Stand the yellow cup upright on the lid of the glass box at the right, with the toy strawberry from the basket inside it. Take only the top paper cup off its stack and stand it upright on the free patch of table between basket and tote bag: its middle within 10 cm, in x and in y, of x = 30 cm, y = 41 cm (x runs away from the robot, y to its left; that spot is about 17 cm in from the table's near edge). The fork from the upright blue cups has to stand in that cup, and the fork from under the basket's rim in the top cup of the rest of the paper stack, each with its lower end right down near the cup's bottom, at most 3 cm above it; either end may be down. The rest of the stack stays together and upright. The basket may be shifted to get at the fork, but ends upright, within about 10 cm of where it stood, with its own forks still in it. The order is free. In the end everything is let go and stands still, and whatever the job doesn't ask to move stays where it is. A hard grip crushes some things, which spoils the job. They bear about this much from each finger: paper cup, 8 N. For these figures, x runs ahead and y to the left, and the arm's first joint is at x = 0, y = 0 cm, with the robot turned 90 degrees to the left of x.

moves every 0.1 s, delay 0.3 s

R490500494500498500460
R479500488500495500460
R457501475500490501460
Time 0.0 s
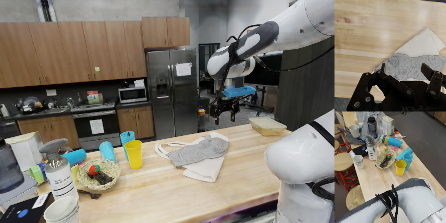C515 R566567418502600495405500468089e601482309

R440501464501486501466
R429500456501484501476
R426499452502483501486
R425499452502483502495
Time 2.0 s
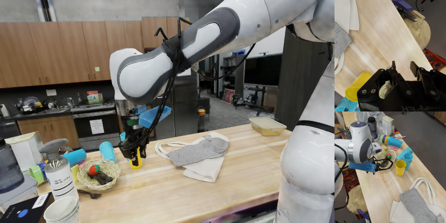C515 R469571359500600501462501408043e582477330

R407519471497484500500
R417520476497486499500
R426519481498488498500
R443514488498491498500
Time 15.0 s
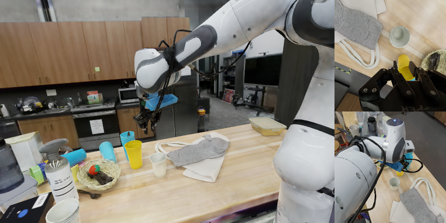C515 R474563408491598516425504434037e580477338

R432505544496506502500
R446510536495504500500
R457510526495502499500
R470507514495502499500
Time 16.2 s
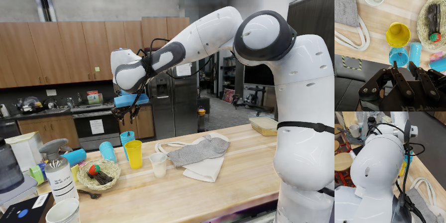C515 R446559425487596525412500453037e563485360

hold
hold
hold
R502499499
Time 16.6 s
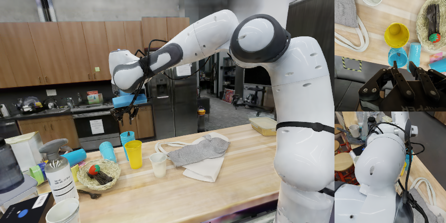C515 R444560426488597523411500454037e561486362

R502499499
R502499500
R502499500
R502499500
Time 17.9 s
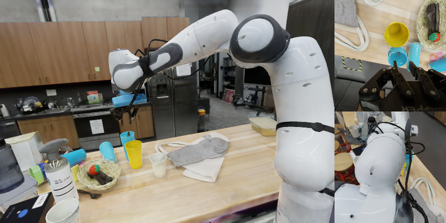C515 R444559426487596523411500454037e561486362

R502521503500494500500
R501520503500494500500
R499522504500495501500
R497521504500495502500
R496520505500495502500
R495519505500495502500
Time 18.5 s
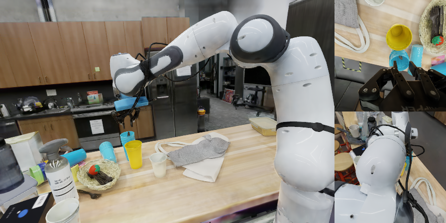C515 R446564426489597523412501452037e561486362

R495516505500496502500
R494514505500497502500
R493513505500497502500
R493513505500497502500
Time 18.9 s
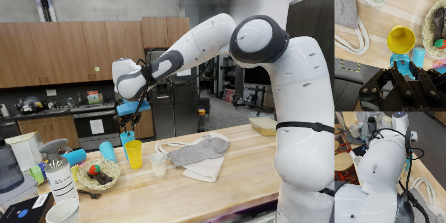C515 R447569426488597522414501450037e561486362

R492514505500497502500
R492512505500498502500
R492509505500498503500
R492506505500498503500
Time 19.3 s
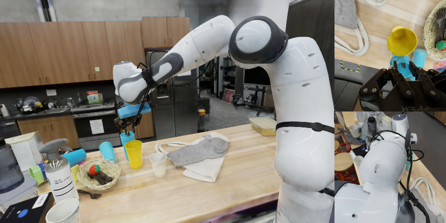C515 R447572426489597522414502449037e561487363

R493504505500498503500
R493504504
R493504504
R494504503
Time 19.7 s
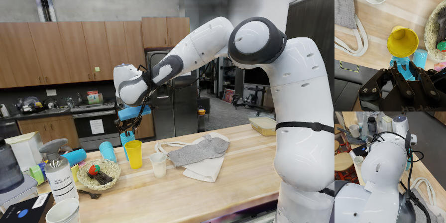C515 R447574426488597522414501449037e561487363

R496503502
R497501501
R498500500
R498498499
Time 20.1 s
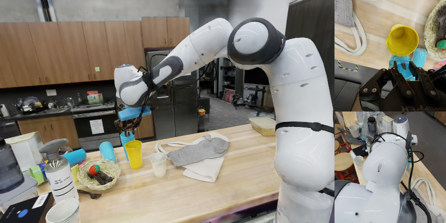C515 R445574427486597522415500448037e561487364

R499498499
hold
hold
hold
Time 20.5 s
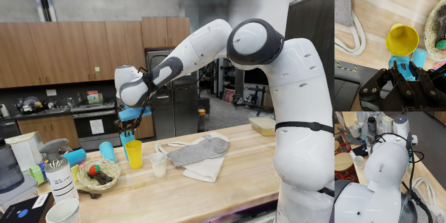C515 R445575427486597522415499447037e561488364

hold
R500499500500500499464
R499499500500500499464
R500499500500500499466
R500500500500500499476
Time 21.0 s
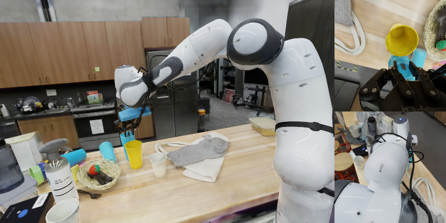C515 R445575427486597522415499447036e561488364

R500500500500500499486
R501501500500500499492
R500501499500500499492
R500501499500500500492
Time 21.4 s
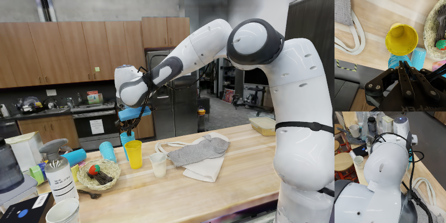C515 R445574427485596522415499447009e561488364

hold
hold
hold
hold
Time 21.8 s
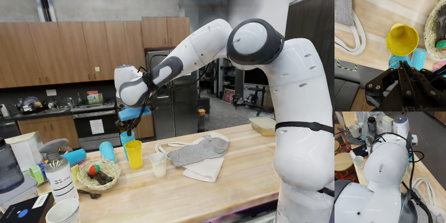C515 R445574427486596522415500447009e561487364

R500492499
R500483499
R501463498
R503445496
R505433494
R506427492
R506435491
R505444491
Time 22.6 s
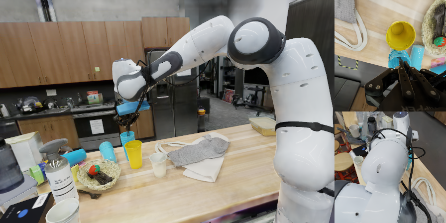C515 R444563428486596523415501447009e561487363

R503461492
R502473493
R501486494
R501493495
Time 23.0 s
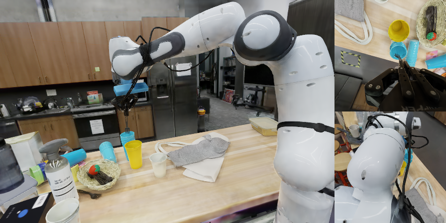C515 R446546427486596524415501448009e563485360

R500497495
R500498495
R500498495
R500498495
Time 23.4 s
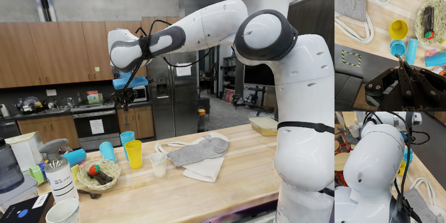C515 R446541427486596524415501448009e563485359

R500498496
R501498498
hold
hold
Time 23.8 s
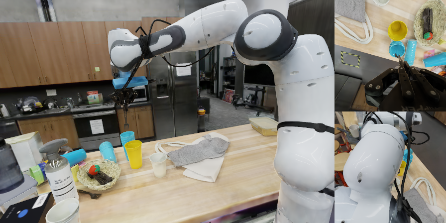C515 R446541426486596523415500447009e563485359

hold
R502500501
R502500501
hold
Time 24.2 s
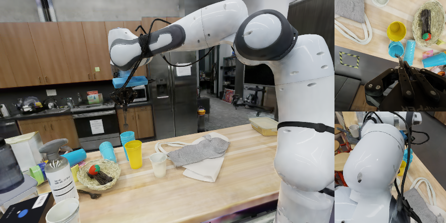C515 R446541425485596522415499447009e563484359

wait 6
R510501491
R520501483
R540502467
R557503453
R570509444
R579516441504501500492
R581528442505502501492
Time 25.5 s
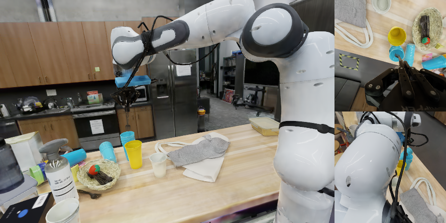C515 R451541420486597519415498447009e568482354

R580537446506502502492
R570542454506501502492
R560542461506501502492
R544534472506501503492
